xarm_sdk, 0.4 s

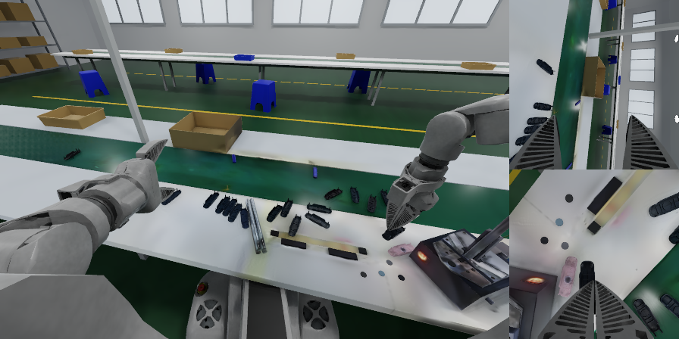R 180 -399 56, 0 0 -100, 88 48 0, 0. L 186 251 277, 94 0 -33, 33 3 94, 119. Base. Camera -236 26 577, 81 1 -59, 1 -100 0
right.set_servo_cartesian([179.9, -398.8, 56.3, 179.9, -0.2, 118.7])
right.set_gripper_position(0)
left.set_servo_cartesian([185.8, 251.4, 277.5, 109.4, 1.6, 90.8])
left.set_gripper_position(839)
base.move(0.0, 0.0, 0.0)

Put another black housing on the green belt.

right.set_servo_cartesian([213.6, -427.7, 58.9, 179.6, -0.4, 105.7])
left.set_servo_cartesian([185.9, 251.4, 277.5, 109.4, 1.6, 90.8])
